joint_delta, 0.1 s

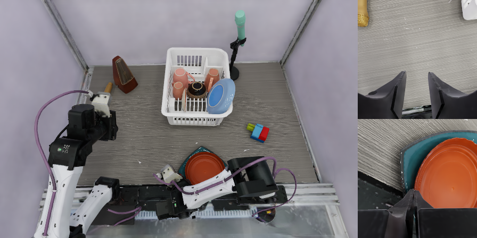R joints 100 111 67 -53 50 62, 54 1 40, 77 6 -64, 45 -75 47, 2. L joints -10 43 64 -60 -1 0, 197 272 267, 76 -12 -64, -16 -99 0, 33. Camera -176 16 958, 50 1 -87, -1 -100 -2

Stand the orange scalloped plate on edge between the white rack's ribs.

R473461570415504452498 L500500500500500500499
